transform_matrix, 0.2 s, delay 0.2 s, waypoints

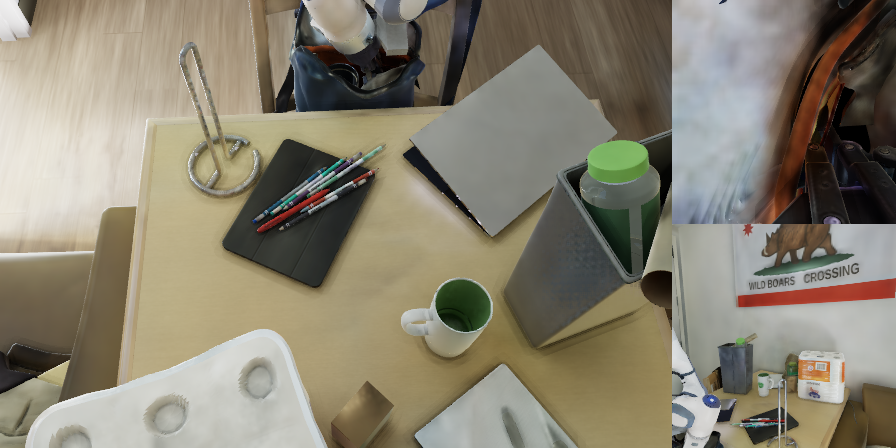R 388 86 -50, -23 35 -91, 97 17 -18, 7. Camera 1281 112 974, -45 -6 -89, -14 99 0
matrix: -0.088 0.970 -0.226 0.388 0.922 0.165 0.350 0.086 0.377 -0.178 -0.909 -0.050; gripper: 0.007

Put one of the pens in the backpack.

matrix: -0.081 0.975 -0.208 0.389 0.927 0.150 0.344 0.082 0.367 -0.165 -0.916 -0.061; gripper: 0.000
